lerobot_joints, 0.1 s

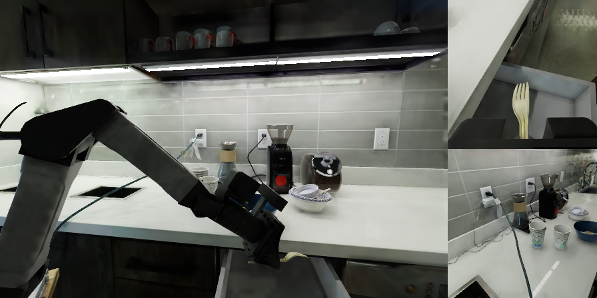R joints -14 111 67 8 7 6, 487 -137 -1, 75 -31 -58, -39 -92 -1, 8. Camera 176 -414 315, 52 85 -11, 85 -53 -1
{"j1.pos": -14.0, "j2.pos": 111.5, "j3.pos": 67.0, "j4.pos": 8.5, "j5.pos": 6.6, "j6.pos": 5.9, "grip.pos": 11}

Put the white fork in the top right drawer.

{"j1.pos": -14.6, "j2.pos": 118.1, "j3.pos": 64.3, "j4.pos": 17.8, "j5.pos": 6.3, "j6.pos": 4.7, "grip.pos": 3}
